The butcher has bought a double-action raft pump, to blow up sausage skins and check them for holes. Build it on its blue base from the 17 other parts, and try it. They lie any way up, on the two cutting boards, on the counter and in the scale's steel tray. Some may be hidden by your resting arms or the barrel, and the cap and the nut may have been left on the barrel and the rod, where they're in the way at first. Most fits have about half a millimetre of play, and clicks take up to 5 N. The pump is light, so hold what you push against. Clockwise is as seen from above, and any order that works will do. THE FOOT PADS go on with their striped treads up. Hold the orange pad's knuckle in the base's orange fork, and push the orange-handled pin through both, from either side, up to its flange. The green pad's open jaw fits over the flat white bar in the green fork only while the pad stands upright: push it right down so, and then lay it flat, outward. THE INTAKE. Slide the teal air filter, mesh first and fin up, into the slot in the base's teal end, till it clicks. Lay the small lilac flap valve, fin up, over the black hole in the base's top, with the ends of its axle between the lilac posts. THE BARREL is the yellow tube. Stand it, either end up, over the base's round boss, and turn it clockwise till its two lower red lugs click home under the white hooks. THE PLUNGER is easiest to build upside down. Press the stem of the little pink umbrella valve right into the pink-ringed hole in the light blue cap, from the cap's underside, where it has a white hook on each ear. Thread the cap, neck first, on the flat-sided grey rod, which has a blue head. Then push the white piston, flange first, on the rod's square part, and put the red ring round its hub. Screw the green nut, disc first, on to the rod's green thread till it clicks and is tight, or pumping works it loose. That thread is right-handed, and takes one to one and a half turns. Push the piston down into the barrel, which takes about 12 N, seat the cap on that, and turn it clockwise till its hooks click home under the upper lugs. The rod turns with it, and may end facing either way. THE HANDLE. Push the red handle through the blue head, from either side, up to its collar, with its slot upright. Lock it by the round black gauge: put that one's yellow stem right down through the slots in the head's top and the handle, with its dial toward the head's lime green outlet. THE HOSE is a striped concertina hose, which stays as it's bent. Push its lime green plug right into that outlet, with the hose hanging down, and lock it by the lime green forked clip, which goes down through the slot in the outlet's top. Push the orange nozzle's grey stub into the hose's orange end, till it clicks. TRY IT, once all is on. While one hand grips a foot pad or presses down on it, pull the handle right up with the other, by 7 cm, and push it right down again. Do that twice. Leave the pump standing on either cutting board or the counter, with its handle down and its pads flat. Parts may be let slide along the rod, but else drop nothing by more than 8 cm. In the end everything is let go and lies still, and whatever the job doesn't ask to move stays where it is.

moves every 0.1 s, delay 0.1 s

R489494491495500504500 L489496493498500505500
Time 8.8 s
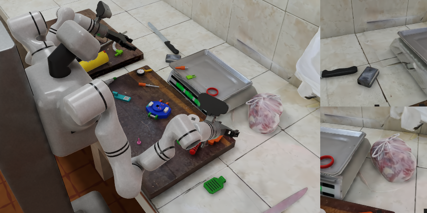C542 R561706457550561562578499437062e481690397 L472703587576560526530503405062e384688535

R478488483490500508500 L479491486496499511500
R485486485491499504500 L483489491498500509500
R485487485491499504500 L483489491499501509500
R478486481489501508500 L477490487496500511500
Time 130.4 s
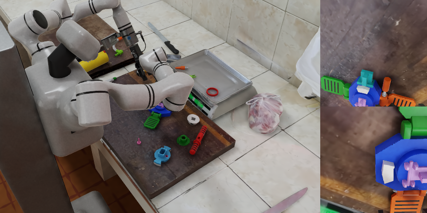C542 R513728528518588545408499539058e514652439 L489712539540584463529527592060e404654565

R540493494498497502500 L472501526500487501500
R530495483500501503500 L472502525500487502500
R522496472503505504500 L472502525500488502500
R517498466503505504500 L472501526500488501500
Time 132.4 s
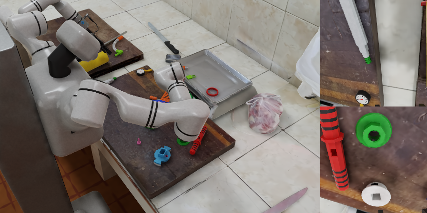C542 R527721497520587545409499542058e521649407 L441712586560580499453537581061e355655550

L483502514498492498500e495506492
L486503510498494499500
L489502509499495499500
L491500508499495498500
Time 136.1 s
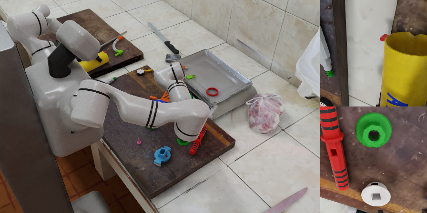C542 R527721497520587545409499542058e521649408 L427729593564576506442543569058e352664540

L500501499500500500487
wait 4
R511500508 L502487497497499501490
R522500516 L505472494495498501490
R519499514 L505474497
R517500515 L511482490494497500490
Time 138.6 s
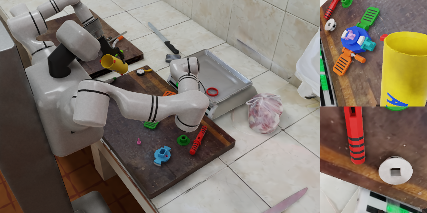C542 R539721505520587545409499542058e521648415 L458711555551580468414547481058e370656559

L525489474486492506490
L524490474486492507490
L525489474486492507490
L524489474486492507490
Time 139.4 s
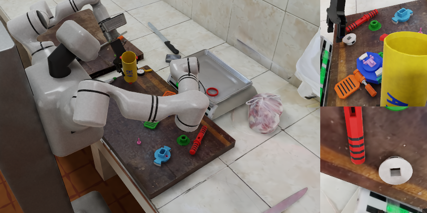C542 R539721505520587545409499542058e521648415 L472706538544576452415517450058e387656565

L510495489495498503490
L508495491495498502490
L508496492495497503490
L508495491496498502490
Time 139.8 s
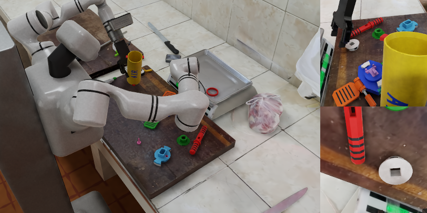C542 R539721505520587545409499542058e521648415 L476704534542574448417508444058e392657565

L507495492496499501490
L506496493496499501490
L505496494497498502490
L505495493497498502490
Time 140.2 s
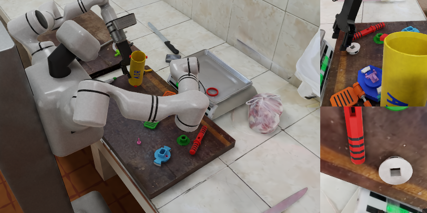C542 R539721505520587545409499542058e521648415 L478704531541573446418504442058e394657565

L505496494
L503497496
L502498499
L502498499
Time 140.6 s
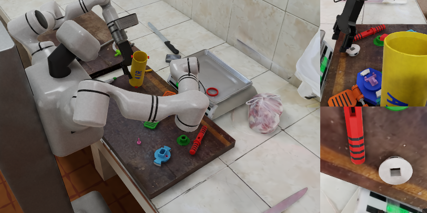C542 R539721505520587545409499542058e521648415 L479703529541573445419501441058e396657565

L502498499
L501497499
L501498499
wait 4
L512504492496500498490
L523508484493499496490
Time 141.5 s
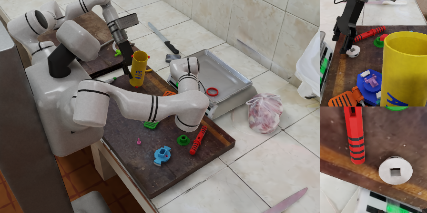C542 R539721505520587545409499542058e521648415 L480703529541572444419501441058e397657565

L520508484494499496490
L520508483494500496490
L525510481493500495490
L527511479493500495490
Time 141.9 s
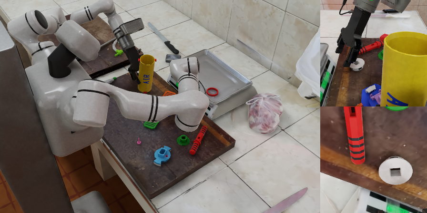C542 R539721505520587545409499542058e521648415 L489706523546564439420500440058e401663561

L527510478492500495490
L527510478492500495490
L517507485495500497490
L512506488496500498490
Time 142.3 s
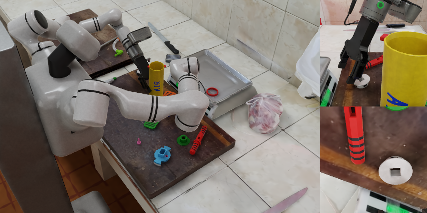C542 R539721505520587545409499542058e521648415 L499709515550555433420500440058e407669556

L513508490497500498490
L510510491497500499490
L504511494
L500512498
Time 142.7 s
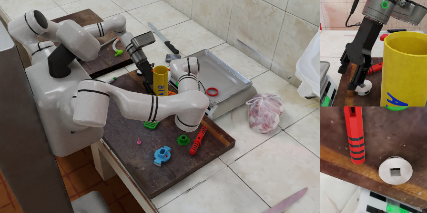C542 R539721505520587545409499542058e521648415 L503712512552551431420500440058e410672554

L500511499
L500511500
L499510499
L499508499
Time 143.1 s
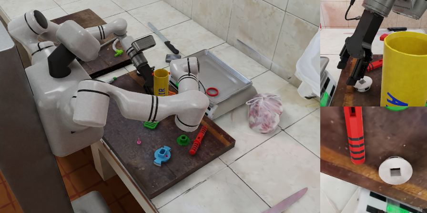C542 R539721505520587545409499542058e521648415 L504716512552550431420500440058e411673552

L499507499
L499508500
L499507499
L499508500
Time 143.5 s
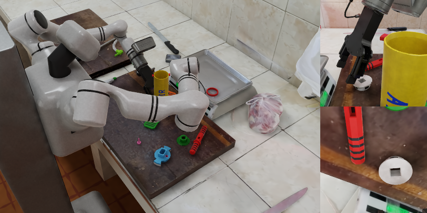C542 R539721505520587545409499542058e521648415 L504717512552550430420500440058e411673552

L499510500
L498510500501500501514
L498510500501500501505
L498508500
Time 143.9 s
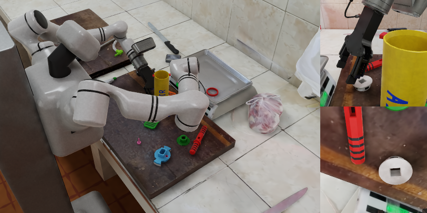C542 R539721505520587545409499542058e521648415 L504719511552549430420500440059e411674551

L499502500
L499502500
L499502500
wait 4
R486495495498500500500 L493493509502501501500
R473490490496500501500 L487486518504501502500
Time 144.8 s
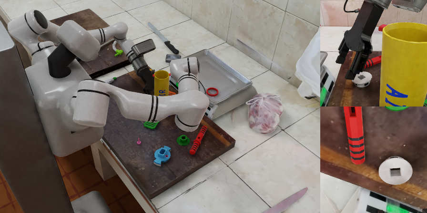C542 R538721505520587545410499543058e521647415 L503720512551550431420499440061e411673552

R475490492496499501500 L488485519504501502500
R477490490496499501500 L493488514506502503500
R472488489496499501500 L495489511509504505500
R467486488496499501500 L496488510510505506500
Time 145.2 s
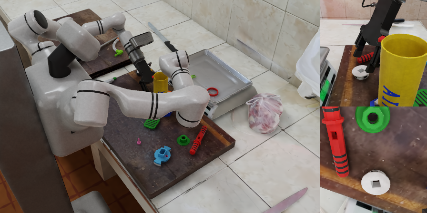C542 R529718502518590540410499543058e522645416 L499716517548556433419499441061e410670555

R480491493497499500500 L497492507507503504500
R480491493497498501500 L498492506508503503500
R474489489496499501500 L496491505509504505500
R467487488495499501500 L497487506511505504500
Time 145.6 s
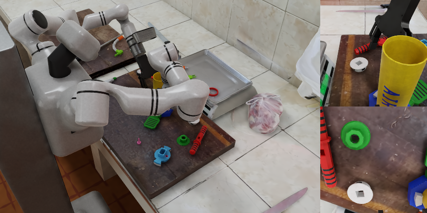C542 R517713497515592535409499542058e522641419 L497712521540568438416499445061e413662559

R480491493497499501500 L499491504508503502500
R480491494498498501500 L498491503508503502500
R474489489496499501500 L496490503510504504500
R467487488495498501500 L497485502511505503500
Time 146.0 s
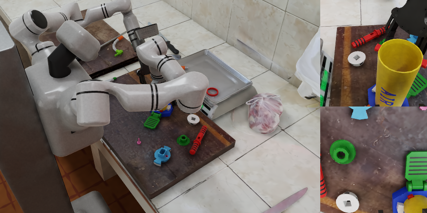C542 R507710493513594530409499542058e522638423 L496709522533577445414501449061e417656561

R479492494497498501500e497499514 L499490502508503501500
R478492493497498501500e496500514 L498488501510503502500
R474491489496500501500 L495485501514504504500
R476492492497498501500 L498484499511505501500
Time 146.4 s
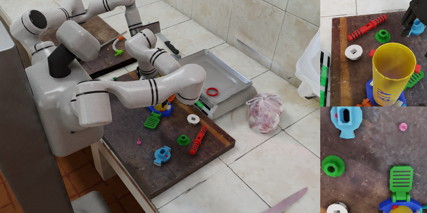C542 R497706489511596525409500542058e521636429 L494705523527585455412503453061e421648562

R490496498 L499485500512503504500
R499498500 L498483501515500508500
L504478497516499508500
L504482499514496509500
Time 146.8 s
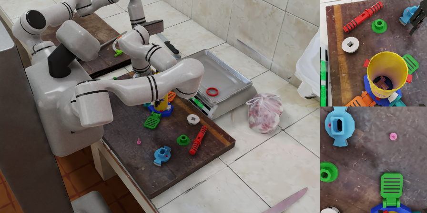C542 R492704488510597523408500540058e520634433 L493699522519594471411504455061e429638559

L504488498509498506500
L504490497507497505500
L503492499508494507500
L505491497507495506500
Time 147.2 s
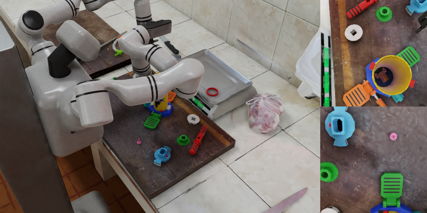C542 R492704488510597523408500540058e520634433 L494694523510598485414501450061e439629552

L503495497504497503500
L502495498504497503500
L502495500506496505500
L504493498507495505500
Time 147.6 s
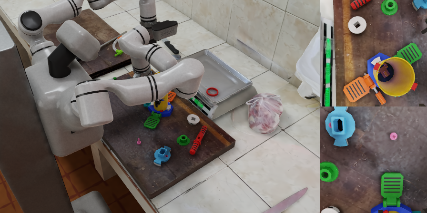C542 R492704488510597523408500540058e520634433 L495692522504600493417500445061e445625546

L503493497506495505500
L502496497503498502500
L501498498
hold
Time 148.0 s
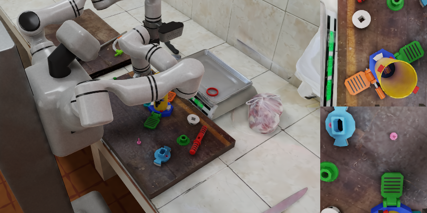C542 R492704488510597523408500540058e520634433 L496690522500600499420499441061e449621539

hold
hold
R499515499 L507505493
R499530499 L512511485
R497524498 L509509487
